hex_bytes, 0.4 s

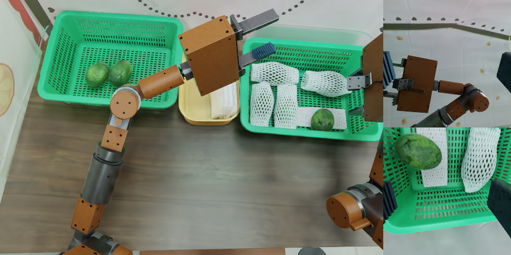R 388 653 319, 1 99 17, 7 -17 98, 76. L 154 502 367, 91 -18 37, -20 -98 2, 88. Camera 823, 2 94 34, 100 -2 0

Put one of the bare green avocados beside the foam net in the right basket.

done
